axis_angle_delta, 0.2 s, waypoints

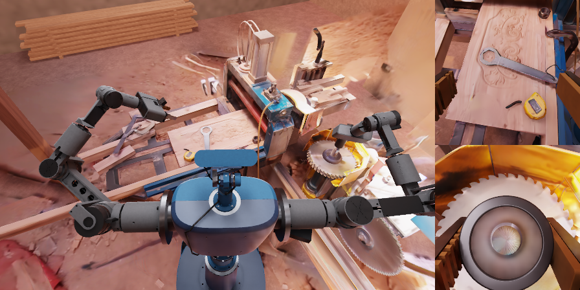R 443 -604 137, 51 -19 -84, -34 -94 0, 42. L 481 219 282, 36 -67 -65, -88 -48 0, 65. Camera -321 27 992, 65 -1 -76, -2 -100 0

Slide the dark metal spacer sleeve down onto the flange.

right position: 0.0 -0.1 -2.5; rotation: 0.41 0.12 -0.90 0.2; gripper: 0.0
left position: -0.1 -0.2 0.0; rotation: 0.73 0.30 -0.61 0.4; gripper: 6.6
